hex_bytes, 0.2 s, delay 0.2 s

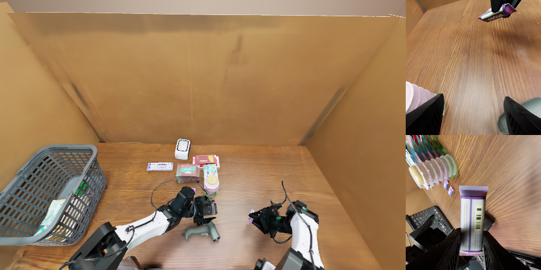R 229 770 244, -66 66 35, 37 70 -61, 25. L 52 771 282, 83 51 23, 12 24 -96, 63. Camera 913, 1 71 71, 100 -1 0

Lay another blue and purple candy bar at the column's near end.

7C07A584D83B7708A1D008647188D1820AA5A845FB
